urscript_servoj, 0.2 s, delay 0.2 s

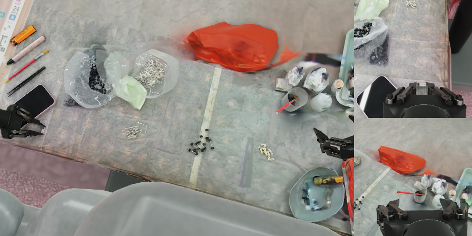R joints 40 -24 -90 130 60 -38 -18, 359 -307 239, 51 35 -78, 57 -82 0, 88. L joints -7 0 98 -90 -19 -21 30, 191 417 11, 6 -50 -87, -99 -12 0, 22. Camera 112 -6 1099, 19 5 -98, 26 -97 0
servoj([0.6940, -0.4186, -1.5682, 2.2619, 1.0407, -0.6648, -0.3056]) # right
rq_move(3) # right
servoj([-0.1186, -0.0050, 1.7023, -1.5720, -0.3257, -0.3612, 0.5154]) # left
rq_move(192) # left

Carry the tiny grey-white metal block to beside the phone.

rq_move(0) # right
servoj([-0.1183, 0.0034, 1.7040, -1.5745, -0.3241, -0.3637, 0.5192]) # left
rq_move(142) # left
